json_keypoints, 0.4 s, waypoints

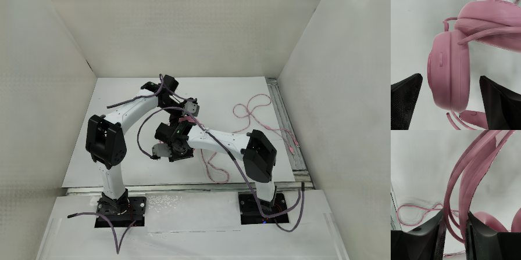R 203 23 103, 14 12 -98, 97 21 16, 20. L 338 24 153, -9 -67 -74, -97 22 -8, 79. Camera -121 -4 857, 51 -2 -86, -2 -100 0
{"right": {"points": [186.2, 8.4, 220.7, 183.4, 19.0, 99.5, 221.9, 27.2, 105.9]}, "left": {"points": [348.9, 105.1, 240.9, 290.0, 35.6, 148.5, 386.0, 13.4, 156.9]}}

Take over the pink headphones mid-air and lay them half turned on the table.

{"right": {"points": [186.2, 8.4, 220.7, 193.1, 21.1, 101.1, 212.4, 25.2, 104.4]}, "left": {"points": [351.9, 104.3, 238.5, 293.4, 34.5, 146.2, 388.6, 12.7, 154.4]}}
